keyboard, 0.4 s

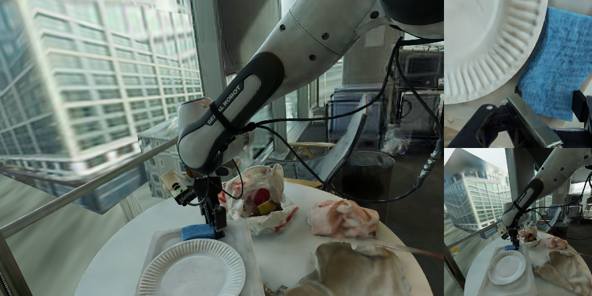R -73 434 589, 1 100 -1, -44 2 90, 52. Camera 602, -4 33 94, 99 12 0

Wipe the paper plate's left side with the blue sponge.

> x41
